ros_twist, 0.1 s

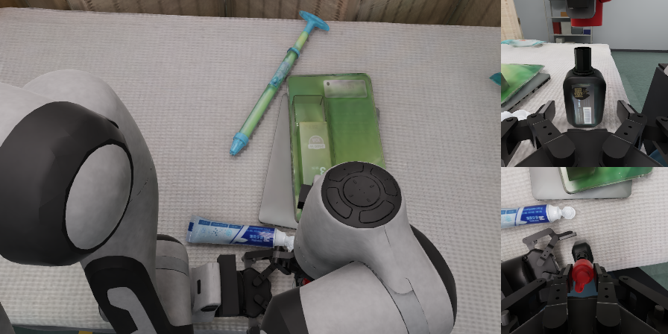R 263 -56 149, 0 0 -100, -10 -99 0, 27. L 261 -45 30, 16 -95 -26, -99 -17 0, 82. Camera 103 26 840, 44 4 -90, 9 -100 0

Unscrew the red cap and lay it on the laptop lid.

right_twist: {linear: {x: 0.000, y: 0.000, z: 0.000}, angular: {x: 0.00, y: 0.00, z: -0.02}}
right_gripper: {position: 0.000}
left_twist: {linear: {x: -0.012, y: 0.057, z: 0.045}, angular: {x: 0.00, y: 0.00, z: 0.00}}
left_gripper: {position: 0.082}
